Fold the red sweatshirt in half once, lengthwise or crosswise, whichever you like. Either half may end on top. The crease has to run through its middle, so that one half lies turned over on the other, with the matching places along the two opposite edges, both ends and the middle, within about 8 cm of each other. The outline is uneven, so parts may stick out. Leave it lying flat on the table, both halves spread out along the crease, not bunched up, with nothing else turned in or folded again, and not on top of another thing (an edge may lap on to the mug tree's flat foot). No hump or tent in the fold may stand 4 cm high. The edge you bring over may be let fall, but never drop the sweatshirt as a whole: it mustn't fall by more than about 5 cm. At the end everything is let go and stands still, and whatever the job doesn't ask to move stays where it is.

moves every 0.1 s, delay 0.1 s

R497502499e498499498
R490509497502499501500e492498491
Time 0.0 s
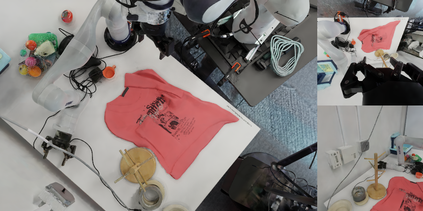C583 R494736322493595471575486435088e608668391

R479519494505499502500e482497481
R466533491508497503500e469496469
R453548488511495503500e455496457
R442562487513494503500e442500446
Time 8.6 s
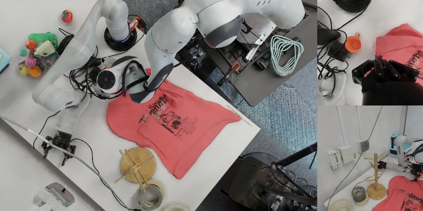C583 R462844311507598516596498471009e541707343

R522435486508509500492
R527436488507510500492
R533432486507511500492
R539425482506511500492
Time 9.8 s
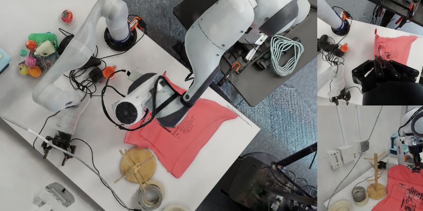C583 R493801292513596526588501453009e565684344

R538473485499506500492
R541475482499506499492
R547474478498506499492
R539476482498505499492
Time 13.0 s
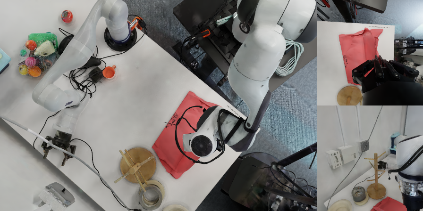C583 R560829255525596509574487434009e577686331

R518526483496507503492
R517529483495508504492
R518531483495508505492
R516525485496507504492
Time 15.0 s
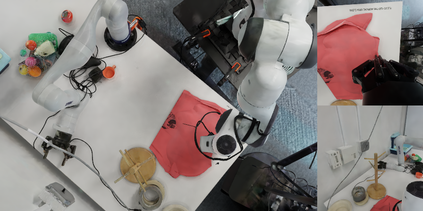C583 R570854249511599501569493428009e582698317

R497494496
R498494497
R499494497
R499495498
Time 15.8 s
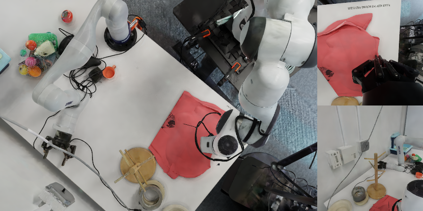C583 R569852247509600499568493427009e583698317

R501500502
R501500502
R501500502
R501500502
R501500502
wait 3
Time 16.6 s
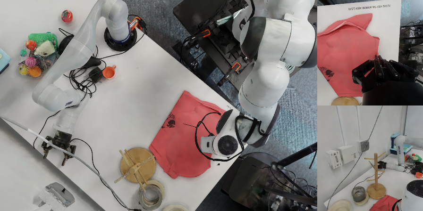C583 R569852247509600500568493427009e583698317

hold
R500500500500500500526
R500500500500500500526
R500500500500500500526
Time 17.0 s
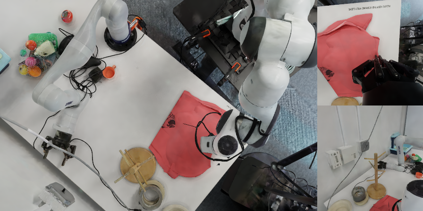C583 R570852247509600500568493427019e583698317

R500500500500500500517
R500500500500500500508
hold
hold
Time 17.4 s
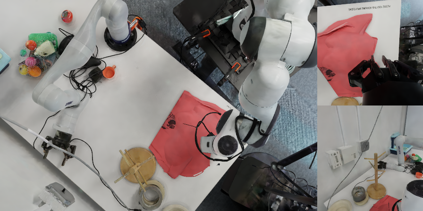C583 R570852247510600500568493427036e583698317

hold
hold
hold
hold
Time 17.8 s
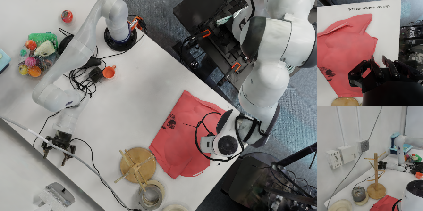C583 R570852247510600500568493427036e583697317

hold
R497489504500500500526
R494478508500500500526
R488463517500500500524
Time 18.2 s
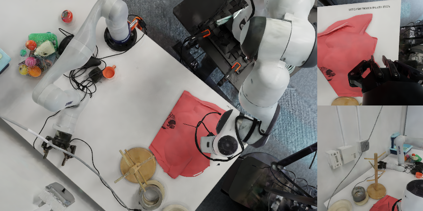C583 R569850248509600500568493427051e583695320

R483452524499500500515
R477444534499500500506
R474440542
R472439547
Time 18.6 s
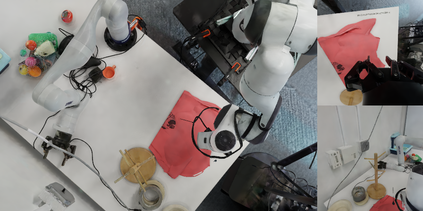C583 R563837254509600499567493426062e584687328

R473440548
R483457536
R492475522
R500490511
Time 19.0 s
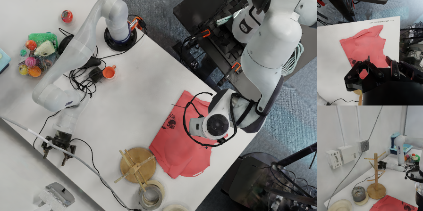C583 R555822265509600499567493426062e585678341

R503500504
R502503501
R501503499
R500502498
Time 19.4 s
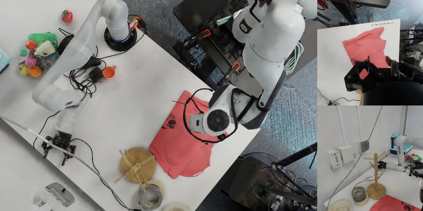C583 R556822266510600500567493426062e586676343

R500502497
R500501497
R500501497
R500501497
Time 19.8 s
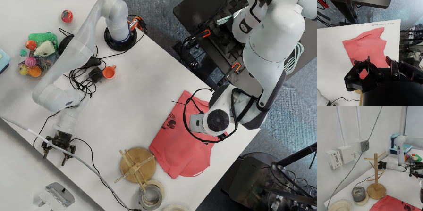C583 R556822266509600500568493427062e586676343

R500501497
R500502498
R500502498
R500502499
hold
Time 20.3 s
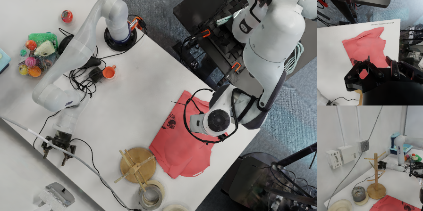C583 R556822266509600499568493427062e586676343

hold
hold
hold
hold
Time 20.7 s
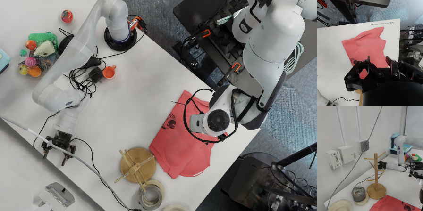C583 R556822266509600499567493427062e586676343

hold
hold
hold
hold
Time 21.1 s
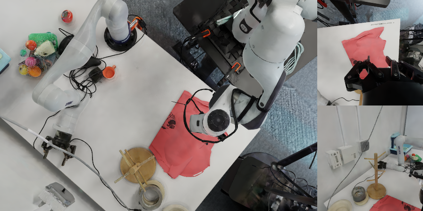C583 R556822266509600499567493427062e586676343

hold
hold
hold
hold
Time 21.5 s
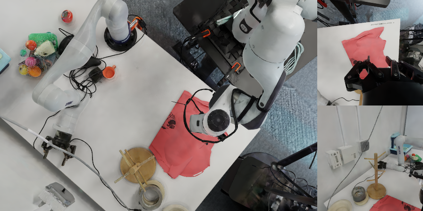C583 R556822266509600499567493427062e586676343

hold
hold
hold
hold
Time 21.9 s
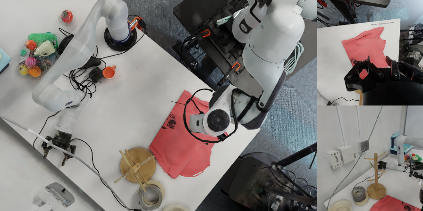C583 R556822266509600499567493427062e586676343

done
